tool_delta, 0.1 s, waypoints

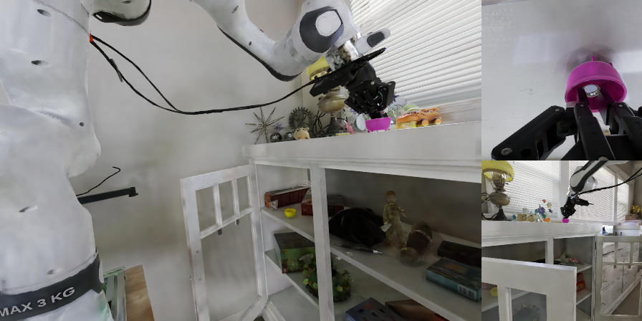R 379 -42 528, 49 86 12, -26 1 97, 18. Camera -7, -1 7 100, 100 9 0

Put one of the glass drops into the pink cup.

R498502489500498503507
